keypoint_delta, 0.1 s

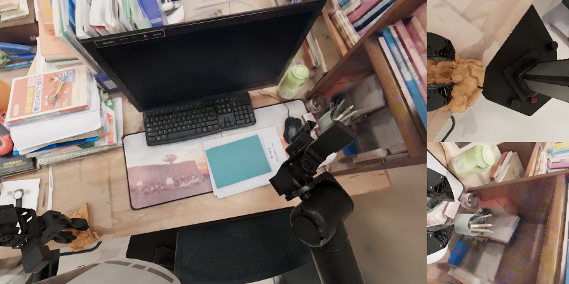R 322 565 187, 61 53 59, 70 0 -71, 35. L -452 760 -130, 24 94 -25, -72 0 -70, 25. Camera 780, 1 97 25, 100 -1 0

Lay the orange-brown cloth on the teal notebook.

R500500500497500503503500497 L501500502516500518480499483
